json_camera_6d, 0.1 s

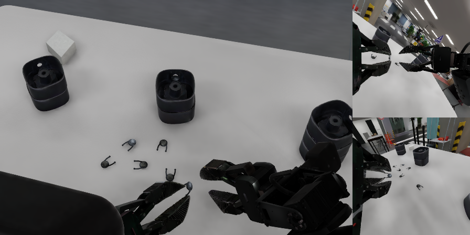R 57 121 955, -55 2 83, 40 88 25, 33. L 9 138 959, 69 -41 59, 37 91 20, 20. Camera 951, 0 -56 -83
{"right": {"position": [0.057, 0.121, 0.955], "rotation": [0.730, -0.475, 0.491, 0.404, 0.880, 0.250], "gripper": 0.033}, "left": {"position": [0.009, 0.138, 0.959], "rotation": [0.618, -0.081, -0.782, 0.369, 0.908, 0.197], "gripper": 0.020}}

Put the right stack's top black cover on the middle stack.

{"right": {"position": [0.109, 0.110, 0.949], "rotation": [0.625, -0.700, 0.347, 0.587, 0.714, 0.382], "gripper": 0.049}, "left": {"position": [0.002, 0.135, 0.960], "rotation": [0.623, -0.075, -0.778, 0.354, 0.914, 0.195], "gripper": 0.000}}
